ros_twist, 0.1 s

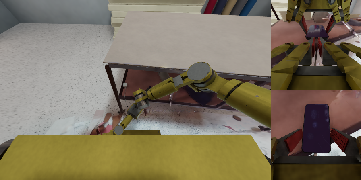R 512 -123 39, 48 -30 -82, -54 -84 0, 74. L 453 -81 35, 79 -54 -29, -56 -83 1, 8. Base. Camera 61 -1 770, 56 0 -83, 0 -100 0

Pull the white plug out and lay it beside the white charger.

right_twist: {linear: {x: 0.000, y: 0.000, z: 0.000}, angular: {x: 0.00, y: 0.00, z: 0.00}}
right_gripper: {position: 0.033}
left_twist: {linear: {x: -0.028, y: 0.017, z: 0.000}, angular: {x: 0.00, y: 0.00, z: 0.00}}
left_gripper: {position: 0.000}
cmd_vel: {linear: {x: 0.000, y: 0.000}, angular: {z: 0.00}}
